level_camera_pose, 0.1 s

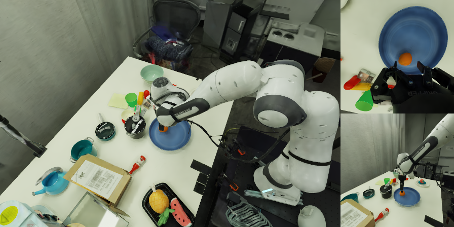R -44 884 528, 0 100 -1, -3 -1 -100, 72. Camera 955, 0 83 56, 100 0 0
R489721382500600499497499400072

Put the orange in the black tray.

R489730382500600499497499400072
